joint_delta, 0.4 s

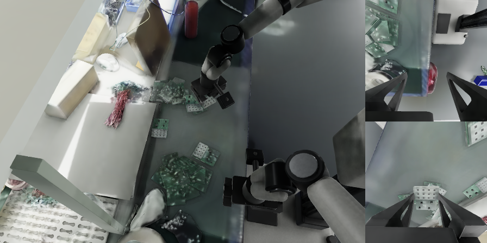R joints -56 47 -71 -93 -25 -4 -66, 442 -162 77, 0 1 -100, 72 69 0, 53. L joints -54 74 -75 -141 -6 59 -57, 295 192 140, -3 2 -100, -100 -4 3, 89. Camera 435 379 821, 9 -50 -86, -98 -18 0

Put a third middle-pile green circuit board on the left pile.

R493446480476472507480487 L498496502503500501496500
